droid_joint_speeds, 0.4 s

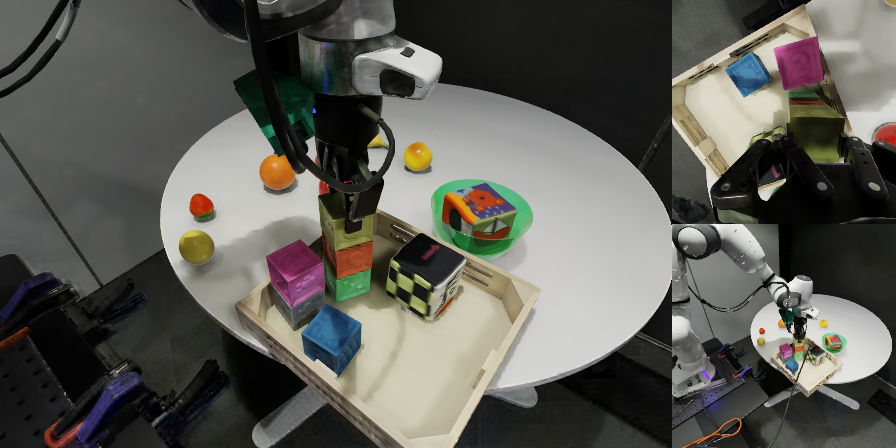R joints -21 15 -1 -129 0 143 6, 497 -198 150, -2 1 -100, 46 89 0, 48. Camera 210 -436 461, 56 50 -66, 64 -77 -2

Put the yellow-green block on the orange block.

[0.00, 0.00, 0.00, 0.00, 0.00, 0.00, 0.00, 0.91]
